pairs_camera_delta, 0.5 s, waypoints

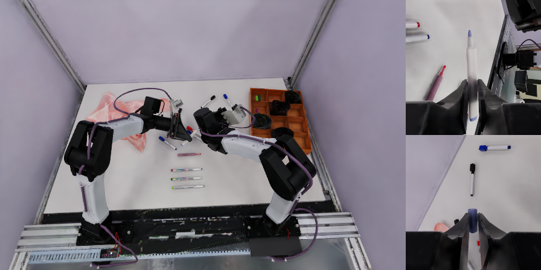R 50 -87 904, 29 -57 77, 56 76 35, 12. L -58 12 896, 94 20 28, 31 -13 -94, 12. Camera 864, 0 -54 -84

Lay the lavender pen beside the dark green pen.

R: position x=-13 y=+2 z=-10 rotation rx=+0.9 ry=-0.7 rz=-1.1 grip=-12 | L: position x=+0 y=+2 z=-2 rotation rx=-1.2 ry=-0.5 rz=+0.6 grip=-12
